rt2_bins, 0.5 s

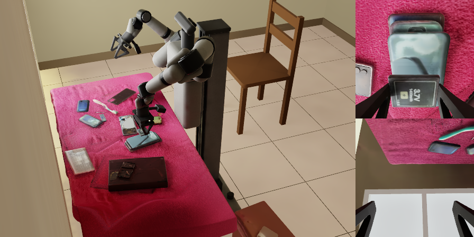R 300 -381 224, 71 0 -71, 0 100 1, 89. L 287 122 72, 0 1 -100, -16 99 1, 53. Base. Camera 678 1724 1330, -27 -76 -59, -94 33 0

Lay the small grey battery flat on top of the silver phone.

0 128 128 128 128 128 128 3 126 132 114 126 130 129 221 128 128 128
